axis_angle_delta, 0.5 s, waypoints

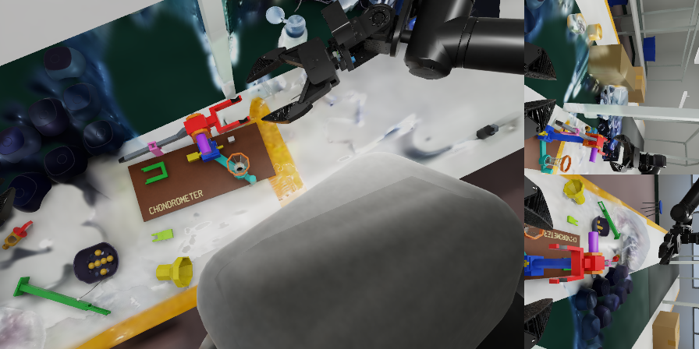R 408 -45 242, -1 92 -39, 100 1 0, 79. L 387 423 283, 52 -84 -18, -85 -53 0, 22. Camera 145 34 873, 19 -7 -98, -34 -94 0

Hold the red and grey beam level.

right position: -0.2 5.5 -2.1; rotation: 0.50 -0.84 0.22 0.4; gripper: 6.9
left position: 0.0 0.0 0.0; gripper: 2.4
